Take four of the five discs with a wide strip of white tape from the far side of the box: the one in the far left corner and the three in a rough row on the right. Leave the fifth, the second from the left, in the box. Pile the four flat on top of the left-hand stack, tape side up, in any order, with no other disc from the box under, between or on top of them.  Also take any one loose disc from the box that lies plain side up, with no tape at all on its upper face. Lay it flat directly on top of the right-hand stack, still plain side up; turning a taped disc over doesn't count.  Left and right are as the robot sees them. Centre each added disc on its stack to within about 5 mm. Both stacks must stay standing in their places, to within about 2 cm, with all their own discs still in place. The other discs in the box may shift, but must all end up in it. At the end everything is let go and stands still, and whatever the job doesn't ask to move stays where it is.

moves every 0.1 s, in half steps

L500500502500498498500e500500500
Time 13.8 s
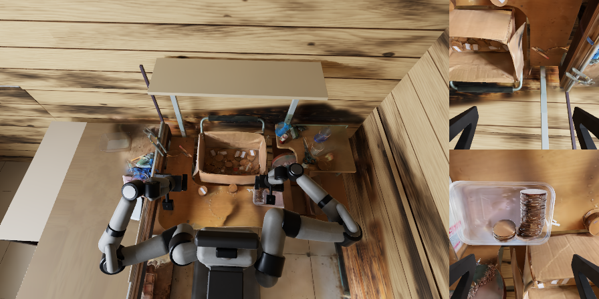C561 R545783351498600500400498509089e602719288 L439738349507583555400504507089e390735268

L496500506500494494500e500504500
L497502510497490488500e500508498
L495502514495486480500e502510496
L493502520495480474500e502514494
L489502527494474468500e504520494
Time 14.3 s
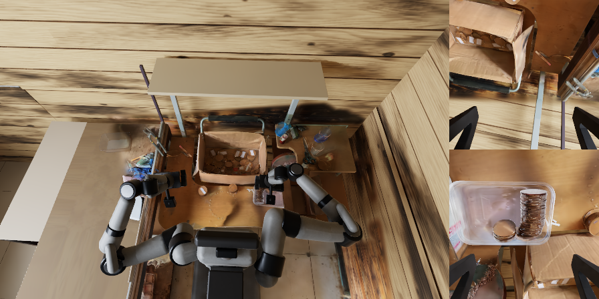C561 R545783351498600500400498509089e602719288 L438739352514584552402520495089e390737267

L486500533494470462500e506526494
L486500539494468456500e506528494
L482498545496466452500e508532494
L481498549495462448500e510536495
L477498555497460444500e512540497
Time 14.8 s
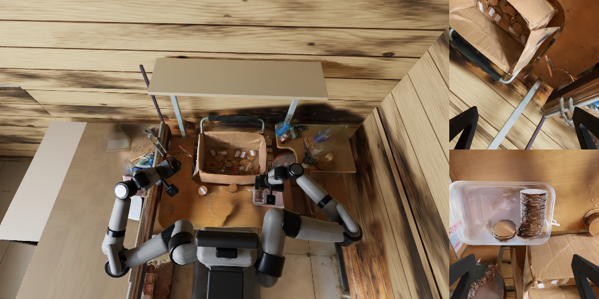C561 R545783351498600500400498509089e602719288 L435740362531579553421552468089e392744266

L473498561497458442500e514544499
L467502566497458440500e516546505
L465504568499456438500e520548507
L464508570499454438500e525552511
L464514572497456438500e527552517
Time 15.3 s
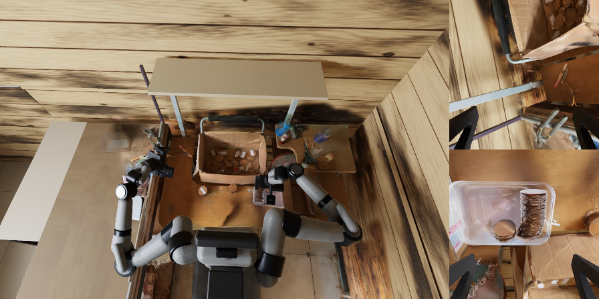C561 R545783351498600500400498509089e602719288 L426744380546558567484580442089e397756267

L468520572497456438500e529552523
L470526572495456440500e533552526
L479534567493458442500e536550532
L493538566491460444500e538548536
L507542562489462448500e542544540
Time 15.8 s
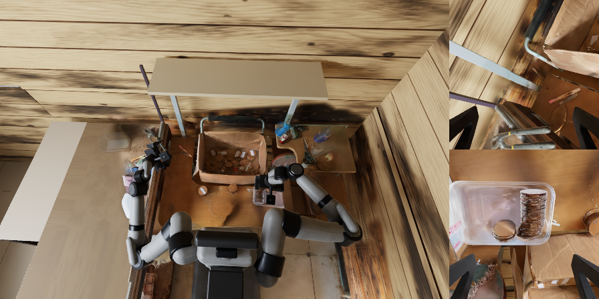C561 R545783351498600500400498509089e602719288 L420756398543541580547566441089e406769274

L521544557485466451500e544542544
L535542552486470455500e547538548
L549540548484474461500e547532550
L562536541482478465500e549528550
L572530534482480469500e549522552
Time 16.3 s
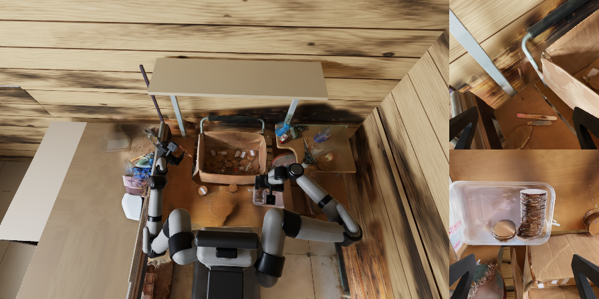C561 R545783351498600500400498509089e602719288 L431770409537542583580532449089e417777284

L582522528483484473500e549518550
L587516520481488479500e547514550
L587506514483492483500e547510548
L587498508485494485500e542506544
L580496502485496489500e540502540
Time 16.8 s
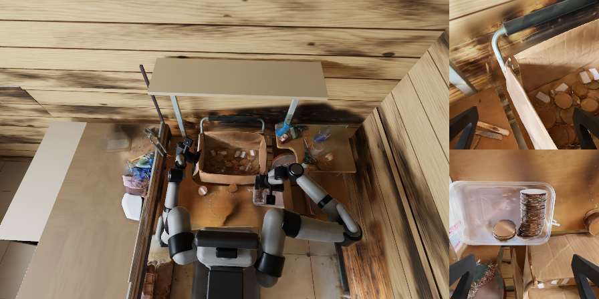C561 R545783351498600500400498509089e602719288 L453777411537551578588508453089e428781295

L576494498488498493500e536500536
L566488497490498495500e532498532
L556488495492500496500e528498529
L544486496494500498500e523498523
L534488496e517498517
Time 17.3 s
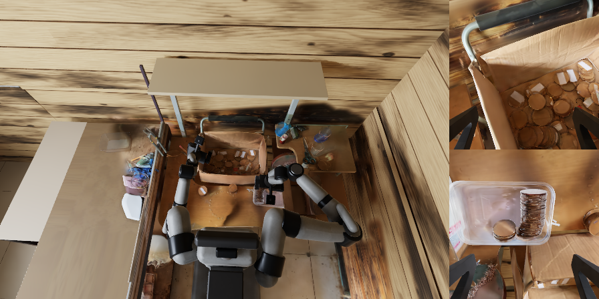C561 R545783351498600500400498509089e602719288 L467777409538557573589500454089e435781301

L522488499498500500500e509498512
L510490499e504498508
L504492502
L504494502
L506496502
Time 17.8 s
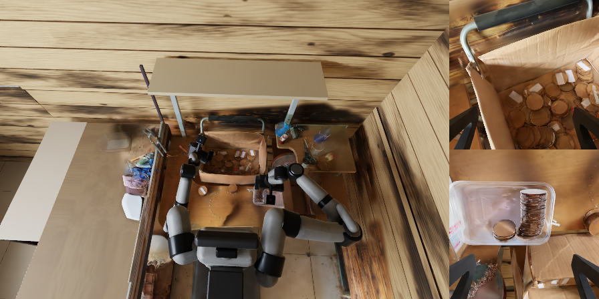C561 R545783351498600500400498509089e602719288 L468776409537557573589500454089e436780302

L506496502
L504496500
hold
hold
hold
L508506506498494500466
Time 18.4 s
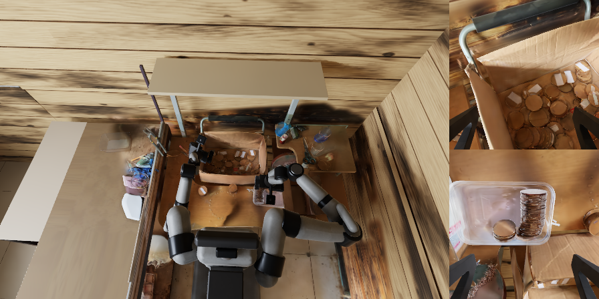C561 R545783351498600500400498509089e602719288 L469776409537557573589500454082e438780303

L517516511496486502466
L533534524492472502480
L540554534486460505500
L554574541480452501500
L553590549478446501500
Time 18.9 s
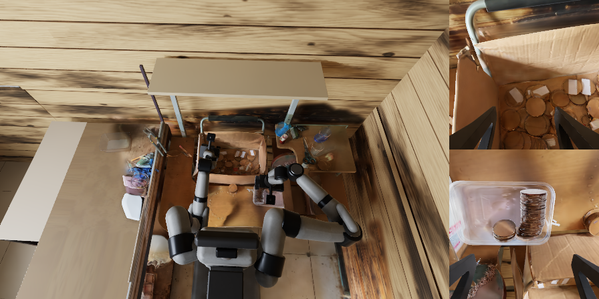C561 R545783351498600500400498509089e602719288 L477788417510566574599502485054e459780308

L543604548480454499500
L530610544484464495500
L492610540490474497500
L480610531490486499500
L469596526494492500500e505480528
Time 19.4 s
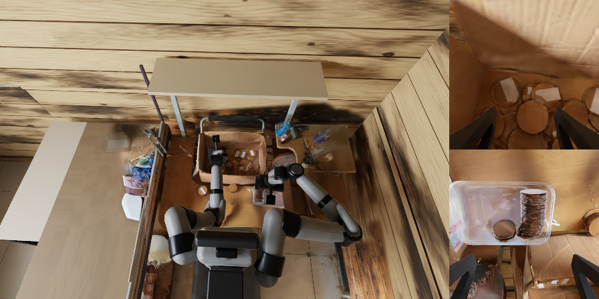C561 R545783351498600500400498509089e602719288 L480814426496575566600500507054e478773314

L469578528e498478530
L483560527500498498500
L479556523
L481542521
L483530519
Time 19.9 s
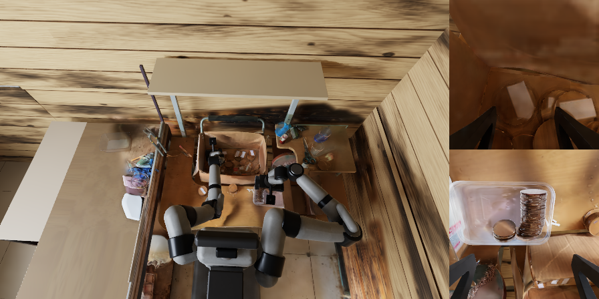C561 R545783351498600500400498509089e602719288 L474831431493576564600500510054e477768321

L485522513
L482518507
L490512503
L492506502
L492504500
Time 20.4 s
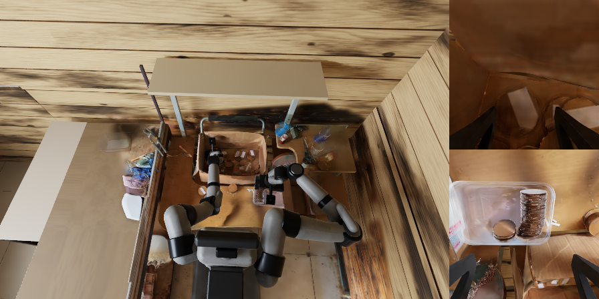C561 R545783351498600500400498509089e602719288 L473833434494576565600500509054e475765325

L492506498
L492506496
L492506496
L494506498
L496504498
L496502498
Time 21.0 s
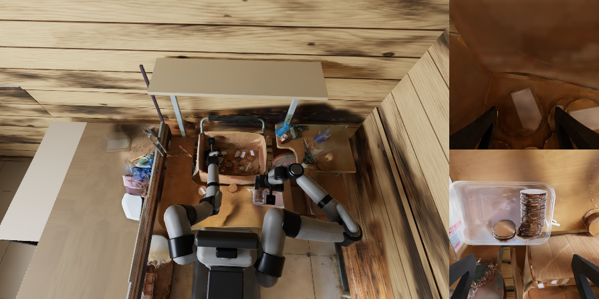C561 R545783351498600500400498509089e602719288 L472834434494576565600500510054e474765325

hold
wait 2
L494508504
L488516507
L484518509500500502500
L487508513
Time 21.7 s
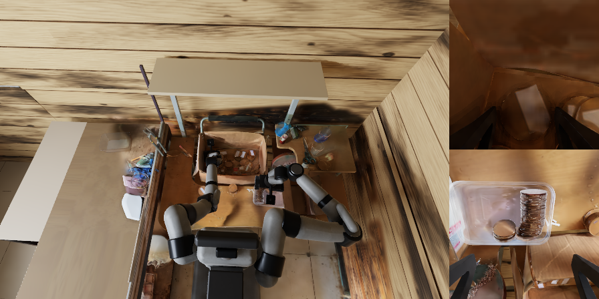C561 R545783351498600500400498509089e602719288 L471838434494576564600500509054e472763328

L495500510
L498500508
L500506500e501486510
L502506496
L506508494
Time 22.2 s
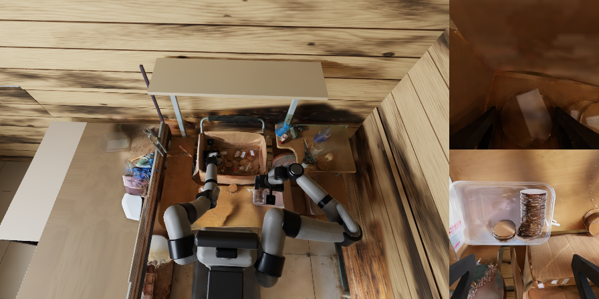C561 R545783351498600500400498509089e602719288 L470839435493576565600500510054e471760330

L506510494
L503514490
L503512490
L503516488498500500489
L503514490496500500489
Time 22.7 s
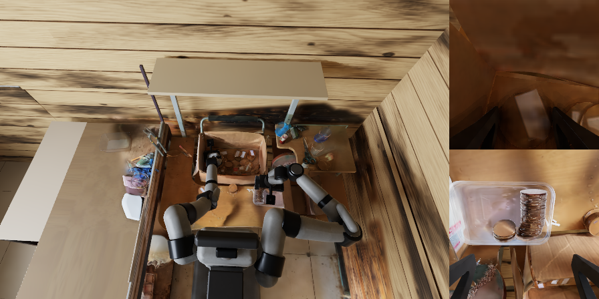C561 R545783351498600500400498509089e602719288 L470839435492575566599501511049e472761329

L508512492496502500494
L508510492
L506510492
L506512492
L504512492498500500506
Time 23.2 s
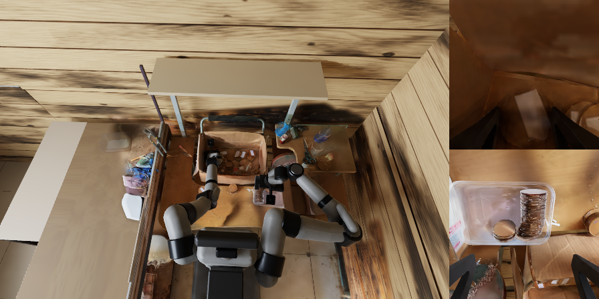C561 R545783351498600500400498509089e602719288 L470839435492575566599501510048e471760330

L506508494
L506510492
L506510492
L504510492
L504510492
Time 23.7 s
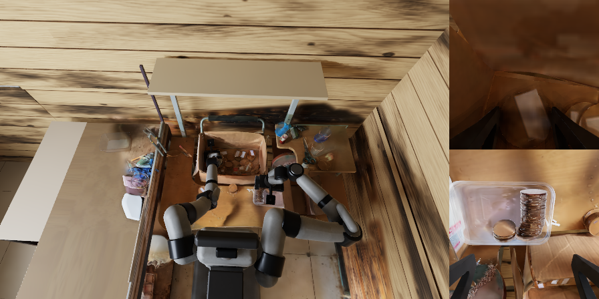C561 R545783351498600500400498509089e602719288 L470839435492574566599501511048e472760330

L504510492
L504510492
L502502498
L502494502
L516478501498502498500
L528462499500502496500
L527436487502508498500
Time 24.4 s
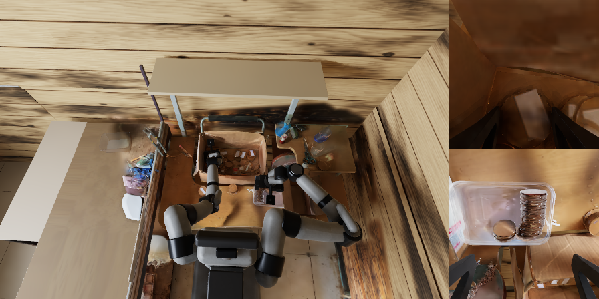C561 R545783351498600500400498509089e602719288 L471837433492576564599501510048e474763326

L529408480504514498500
L502400462502520504500
L483402449501528510500
L467406434503542510500e387564444
L456410424504552508500e337552452
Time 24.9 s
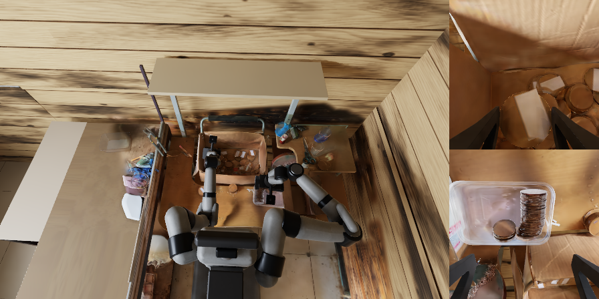C561 R545783351498600500400498509089e602719288 L474810421512575566598502480048e465778310

L462402422506562504500
L476390427510568497500
L470392429512568495500
L464404430514566493500
L469436411510572495500
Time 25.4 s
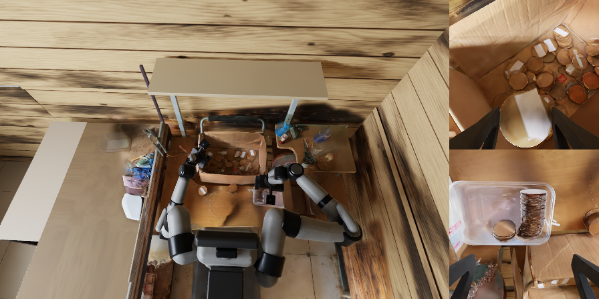C561 R545783351498600500400498509089e602719288 L469786401554567551569499428048e425777299

L463462396506572500500
L458488382500570504500
L462496378500570504500
L474534381498560508500
L482570387497550512500e452466422
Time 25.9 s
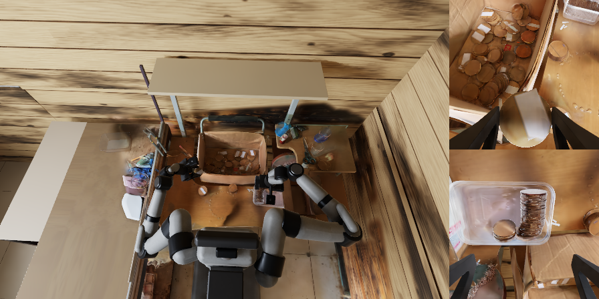C561 R545783351498600500400498509089e602719288 L459786373571569514519501402048e408771281

L499596410495536512500e455462440
L497606442499522514500
L503596474501510512500
L509582486500504508500e488488499
L506550500504502506500e488486507
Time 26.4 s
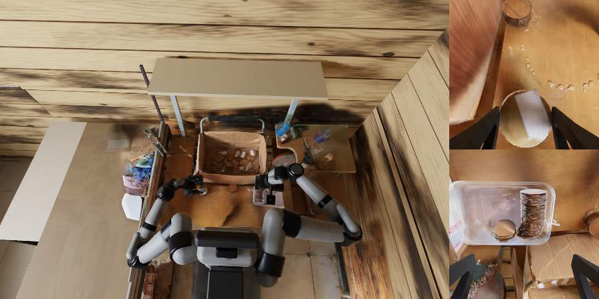C561 R545783351498600500400498509089e602719288 L461809361568574502505498400048e403767272

L500530504504502506500
L502510508
L502498508
L501490512
L501492510
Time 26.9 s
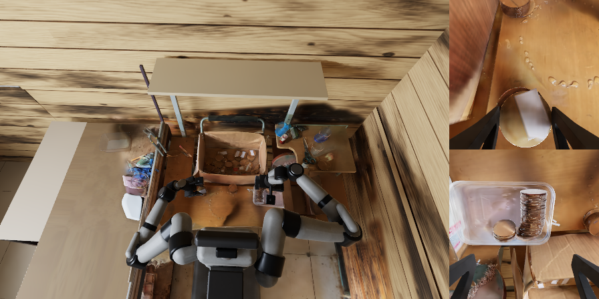C561 R545783351498600500400498509089e602719288 L461813360566575501505498400048e402766273

L501492510
L501492510
L500494506
hold
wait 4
L504502502
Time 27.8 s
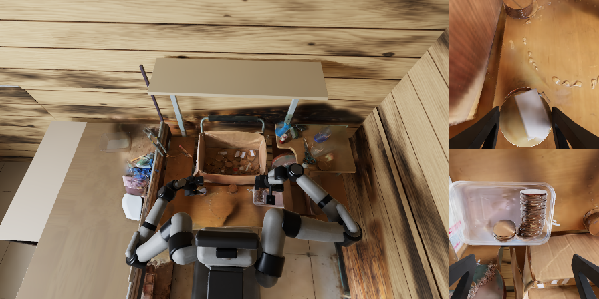C561 R545783351498600500400498509089e602719288 L461812362566575503504500400048e402766273

L508506502
L506508502
L502508502
L500504502
hold
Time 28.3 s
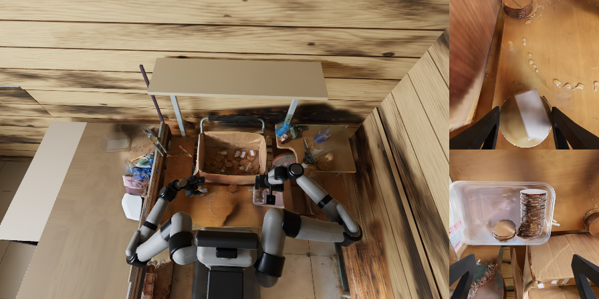C561 R545783351498600500400498509089e602719288 L462814362565576502504500400048e402766274

hold
hold
R495500510498508502500 L500502502500500498515
R487500519496516504500 L500500500500500498515
R472500539495536512500 L500500500500500500510
R461500556495550516500e487516527
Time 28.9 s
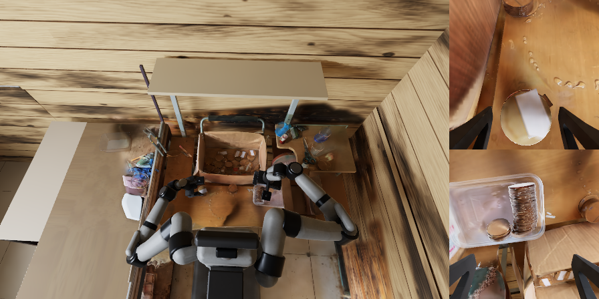C561 R542783356493600497404494527089e601724291 L461814362565576502504500400062e402766274

R453500568493560520469e486514533 L496486500
R450492581499564522469 L492472500
R448490585501568522482 L470450504500496494500
R446498573499568522500 L454436502497494490500
R449502565497568522500e478528531 L432444505499490484500e495492474
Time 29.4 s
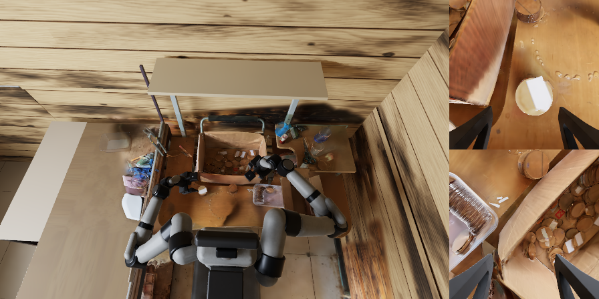C561 R530783375475597504439481577057e596732298 L454802365569572506507502400062e401765272

R453502562497568520500e476524533 L424454506499488476500e497494474
R459496560497568518500 L410470509499486474500
R459490562499566518500 L408474509501486472500
R458496548495564520500 L421476512503486474500
R460498544495564522500 L431480512503486478500e492490496
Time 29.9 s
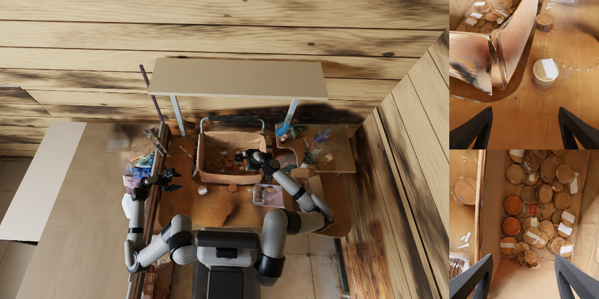C561 R521783387466593517492479598057e589740305 L434795367580558515519500402062e402766268

R472498535493560522500 L454484508503492484500e482478499
R475504523489556525500 L464490506504496494500
R481516527488554531500 L486498501
R484522537490552535500 L494500498
R487540555494550534500 Le482476499
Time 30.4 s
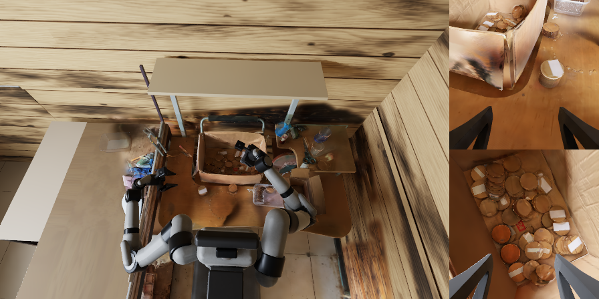C561 R517785399457584532549492587057e575756310 L428792369584550520523500403062e400764268

R483552567500550534500 Le478472499
R484576581503538524500 L496502498
R484592587507528514500
R488600585508522506500
R486600579508522502500e423514524 Le484478501
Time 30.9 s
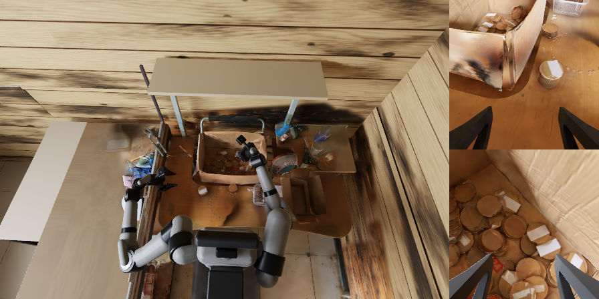C561 R515806419457576549573496569057e554770312 L428792369584550520522500403062e398761268

R485598561506518498500 Le484476501
R488592545504514498500
R492576536504510498500
R494570532504508496500
R495552528504504496500
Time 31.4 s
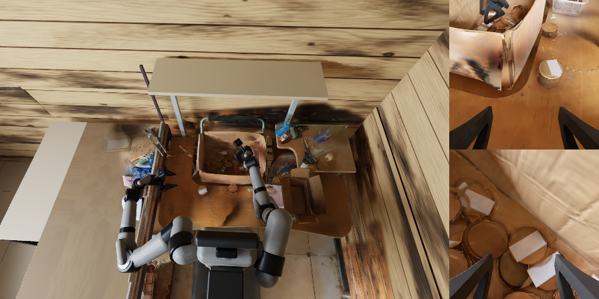C561 R513828428464576554579493561057e542770317 L428792368584550519522500402062e397759268

R495538524
R499520520 Le490486501
R501514514 Le490484501
R501502510
R500496508
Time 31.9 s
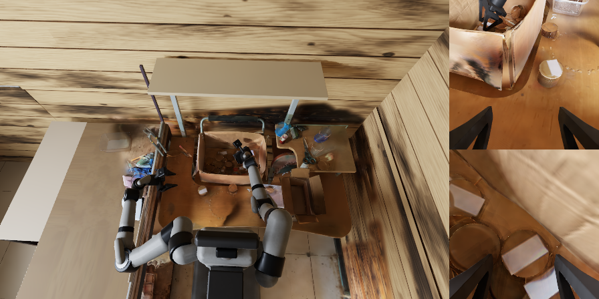C561 R513835431465576555579493561057e538766323 L427792369584550519522500402062e395757268

R502496506
R502494506
R504498504
R504498504
R502498502
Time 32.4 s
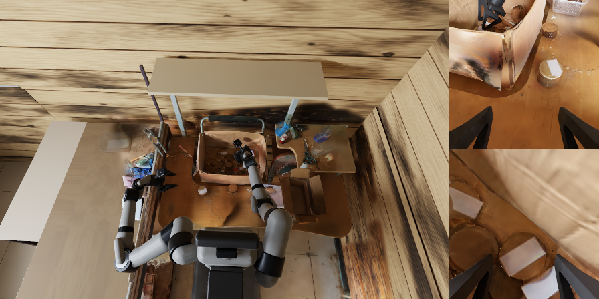C561 R513834432465575556579492561057e538765323 L428792368584550519522500403062e395756268

hold
hold
R492506504500502500500
R485510511
R486510509
R494504506
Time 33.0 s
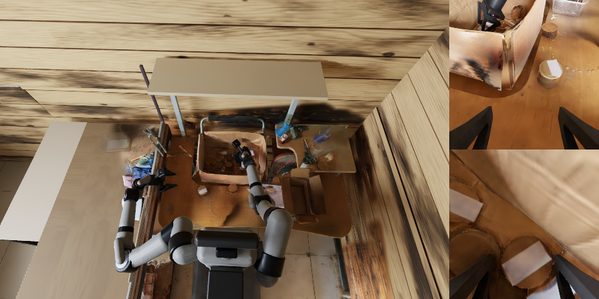C561 R512837432466576555580492560057e535762326 L428792368584550519522500403062e395756268

R502504504
R504510500
R502510496
R502506496
R504508494
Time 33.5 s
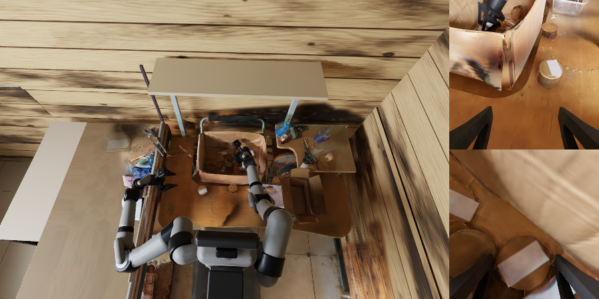C561 R512838433466575556580492560057e535761327 L428792368584550519522500403062e395756268

R500510494
R498508494500500500486
R498506496500500500486
R500506496498500500493
R500504496
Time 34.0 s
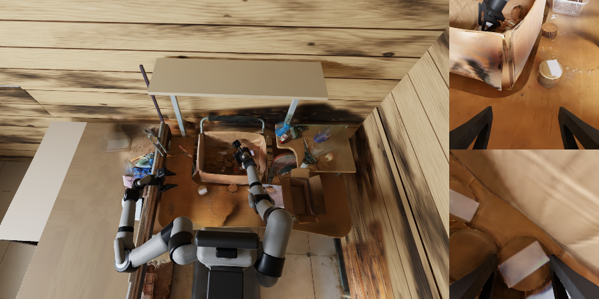C561 R512838433466575557580491560048e535761326 L428792368584550519522500403062e395756268

R500506496
R500504496
R500504496498500500506
R500504496
R498504496
R500504496
hold
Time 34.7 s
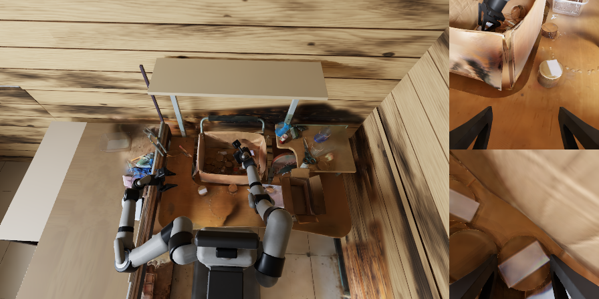C561 R512838433466575557580491560048e535762326 L428792368584550519522500403062e395756268

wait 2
R500494504
R502488508
R514478501500500498500
R526474493500500496500
R531444480500498498500
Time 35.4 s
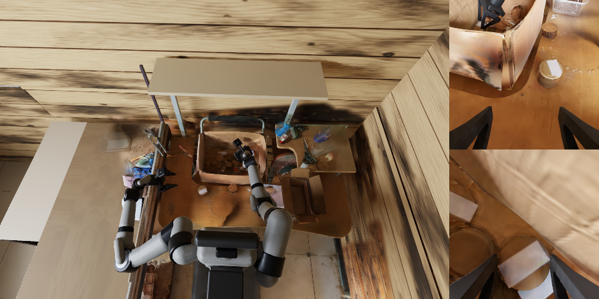C561 R515833432467576556580490559048e538765323 L428792368584550519522500403062e395756268

R528424466496498498500
R508392460498494504500
R494376456498492508500
R455372448503490510500
R431380441503490510500
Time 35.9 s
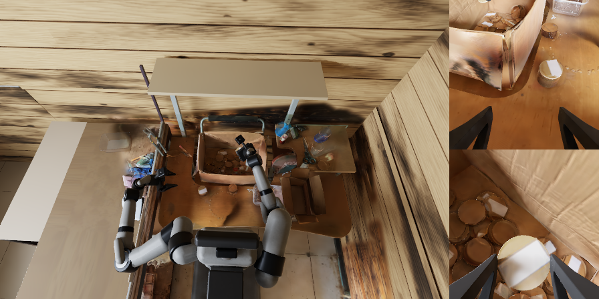C561 R512806420462576553578495563048e550771313 L428792368584550519522500403062e395756268

R412396428501490512500
R412398426503492512500
R414416424506494508500
R412434418506494506500
R413456408504488506500
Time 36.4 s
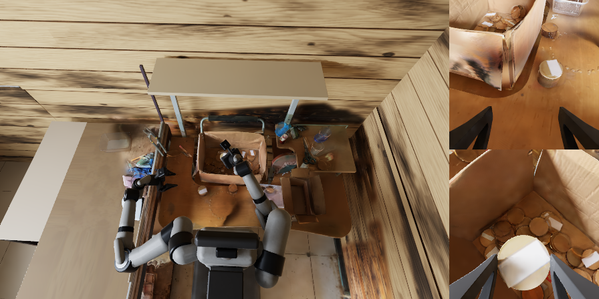C561 R489786398452571551573500569048e548775308 L428792368584550519522500403062e395756268

R417460406508486506500
R423476400508482504500
R424490394504476504500
R441526401504472504500
R451558404506470504500
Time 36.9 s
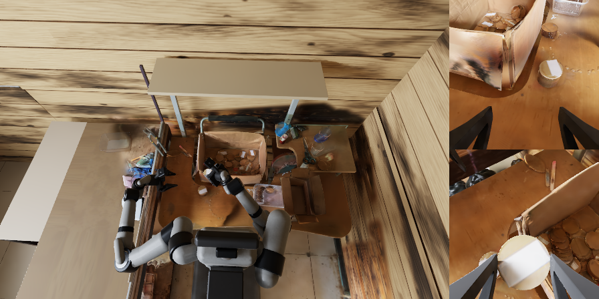C561 R469785372438566542556501583048e548780298 L428792368584550519522500403062e395756268

R462590424506476504500
R469606442504484504500
R482600471504492502500
R489588485502496502500e512506465
R496554500
